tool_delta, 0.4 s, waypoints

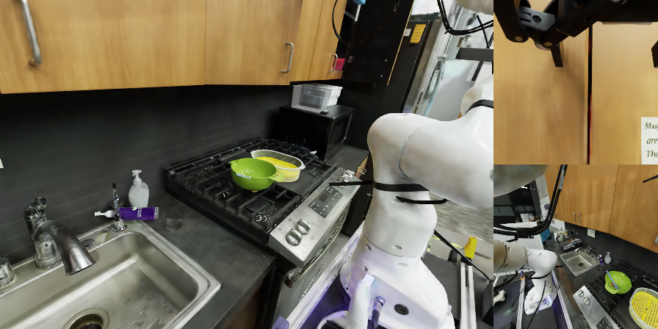R 193 -237 1030, -75 33 58, 61 -1 79, 88. Camera 727, 4 41 91, 100 -9 0

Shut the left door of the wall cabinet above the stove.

R516505557493501504501
